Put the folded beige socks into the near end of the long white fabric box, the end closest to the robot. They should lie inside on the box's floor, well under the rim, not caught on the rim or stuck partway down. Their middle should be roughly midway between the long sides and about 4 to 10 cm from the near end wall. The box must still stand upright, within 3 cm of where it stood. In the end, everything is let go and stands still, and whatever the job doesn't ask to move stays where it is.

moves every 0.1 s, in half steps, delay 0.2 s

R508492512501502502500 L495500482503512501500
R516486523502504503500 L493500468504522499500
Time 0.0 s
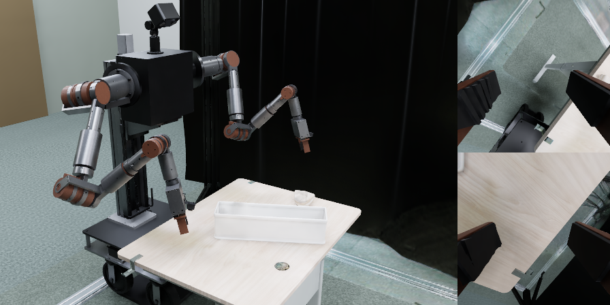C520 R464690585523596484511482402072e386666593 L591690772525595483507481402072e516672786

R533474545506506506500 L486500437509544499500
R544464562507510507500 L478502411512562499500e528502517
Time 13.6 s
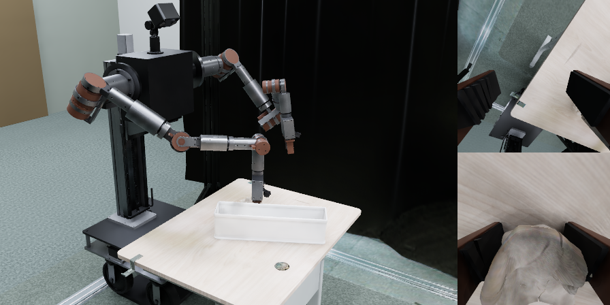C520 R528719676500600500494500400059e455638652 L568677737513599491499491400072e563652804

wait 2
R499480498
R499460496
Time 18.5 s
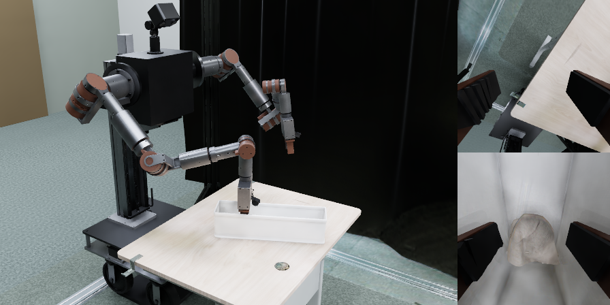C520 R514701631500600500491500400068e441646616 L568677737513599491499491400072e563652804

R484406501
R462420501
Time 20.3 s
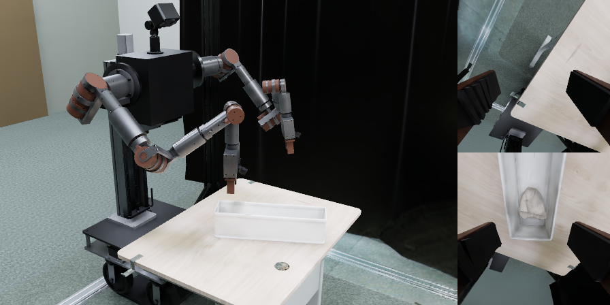C520 R503675632500600500491500400072e440642609 L568677737513599491499491400072e563652804

hold
hold
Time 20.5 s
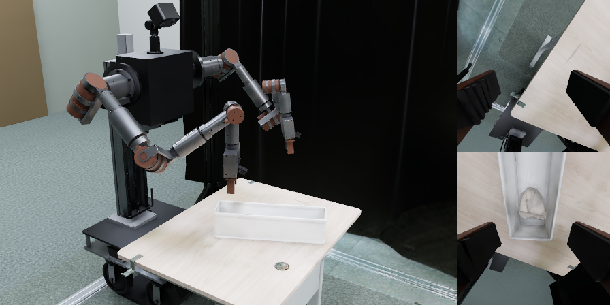C520 R503675632500600500491500400072e440642609 L568677737513599491499491400072e563652804

done
